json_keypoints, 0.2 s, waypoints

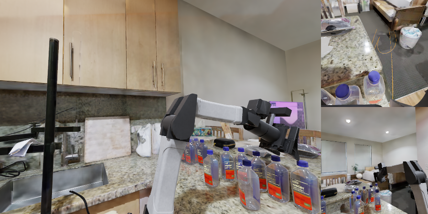R 521 -109 206, 84 -27 -47, -30 -95 1, 59. Camera -128 -317 376, 48 87 6, 88 -48 -3
{"arm": {"points": [420.1, -77.0, 262.6, 533.0, -71.6, 206.1, 509.5, -146.8, 206.9]}}

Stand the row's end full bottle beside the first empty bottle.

{"arm": {"points": [425.9, -90.0, 265.8, 535.9, -77.8, 204.8, 516.5, -154.0, 205.4]}}
